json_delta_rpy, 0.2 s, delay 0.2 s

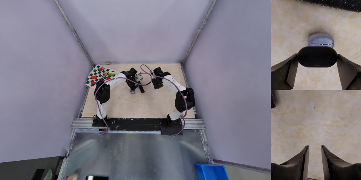R 316 -195 123, 30 11 -95, 35 -94 0, 23. L 349 45 88, 20 -27 -94, -84 -54 -2, 69. Camera -186 -29 974, 49 4 -87, 1 -100 -4

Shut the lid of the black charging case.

{"right": {"grip": 0.25}, "left": {"position": {"x": 0.2, "y": 0.5, "z": 0.4}, "grip": 0.32}}
